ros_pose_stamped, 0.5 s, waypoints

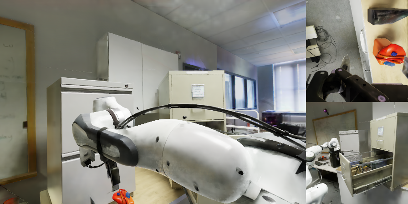R 623 301 245, 13 -13 -98, 98 -14 15, 83. Camera 43 514 555, 81 -58 2, -58 -81 -3
pose: {position: {x: 0.6233, y: 0.3010, z: 0.2448}, orientation: {x: 0.754, y: 0.650, z: 0.007, w: 0.094}}
gripper: {position: 0.0827}

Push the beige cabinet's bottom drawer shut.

pose: {position: {x: 0.5152, y: 0.2436, z: 0.3207}, orientation: {x: 0.756, y: 0.627, z: -0.003, w: 0.190}}
gripper: {position: 0.0493}
